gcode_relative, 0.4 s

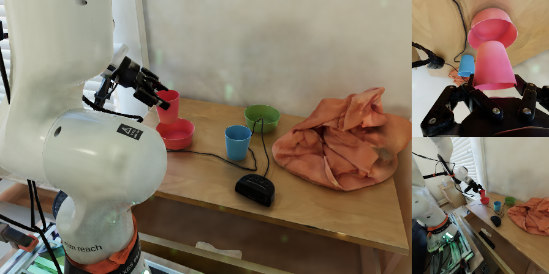R 473 127 153, 34 -68 -65, 89 45 0, 77. Camera -248 -289 630, 74 31 -60, 38 -93 0

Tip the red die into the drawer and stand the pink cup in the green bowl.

G91 G1 X0.4 Y0.1 Z-1.3 A0.0 B0.0 C0.0 S36.4
